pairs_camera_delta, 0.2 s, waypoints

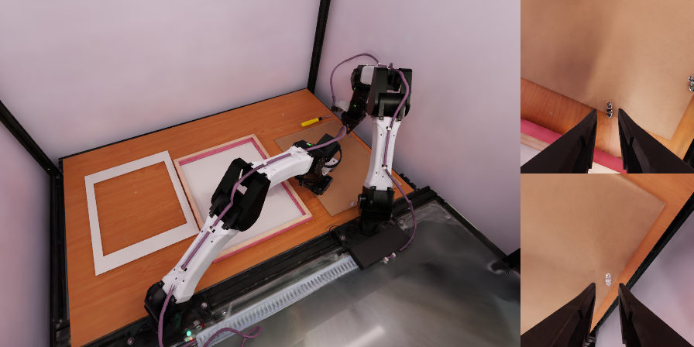R 362 -179 1136, -1 65 76, 66 -57 50, 28. L 187 47 950, 25 38 89, 75 51 -43, 26. Camera 782, 0 -65 -76

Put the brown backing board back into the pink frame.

R: position x=+1 y=+9 z=+14 rotation rx=-0.7 ry=-1.1 rz=-1.3 grip=-1 | L: position x=+2 y=+9 z=+11 rotation rx=+0.1 ry=-1.9 rz=-2.3 grip=-1
